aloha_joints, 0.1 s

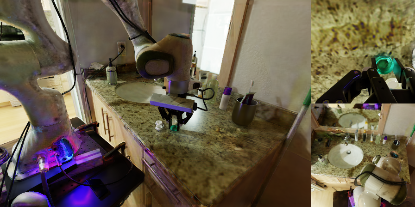R joints -82 7 42 -150 -2 157 -59, 350 -277 18, 7 2 -100, -32 95 0, 32. Camera -90 -573 384, 66 60 -45, 68 -73 2
[-1.433, 0.115, 0.725, -2.614, -0.031, 2.743, -1.023, 0.36]

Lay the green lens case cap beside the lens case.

[-1.426, 0.122, 0.717, -2.614, -0.049, 2.750, -1.008, 0.00]
